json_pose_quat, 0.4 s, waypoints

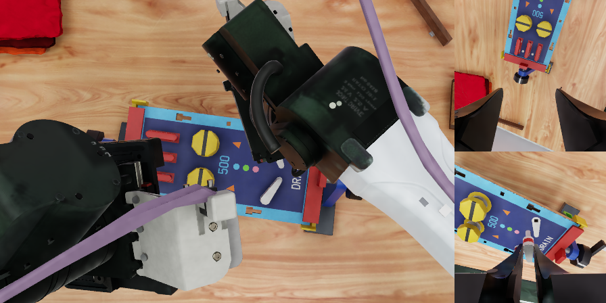R 309 -49 188, 36 12 -93, 33 -94 1, 12. L 217 95 312, 38 -43 -82, -92 -12 -37, 63. Camera 148 -1 755, 24 0 -97, 0 -100 0
{"right": {"position": [0.309, -0.049, 0.188], "rotation": [0.028, -0.968, -0.164, -0.188], "gripper": 0.012}, "left": {"position": [0.217, 0.095, 0.312], "rotation": [0.020, 0.684, -0.665, 0.300], "gripper": 0.063}}

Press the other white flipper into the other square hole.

{"right": {"position": [0.309, -0.059, 0.160], "rotation": [-0.030, -0.972, -0.169, -0.161], "gripper": 0.000}, "left": {"position": [0.220, 0.157, 0.307], "rotation": [0.068, 0.651, -0.714, 0.248]}}
